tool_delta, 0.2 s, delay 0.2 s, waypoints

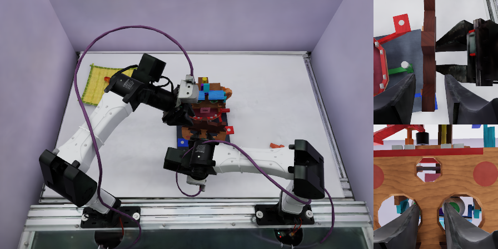R 65 776 390, 12 70 70, -99 3 14, 23. L 20 673 398, 87 48 -10, -12 1 -99, 30. Camera 954, 1 87 49, 100 -1 0

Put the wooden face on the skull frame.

R500500500500501499477 L502494524500500500499
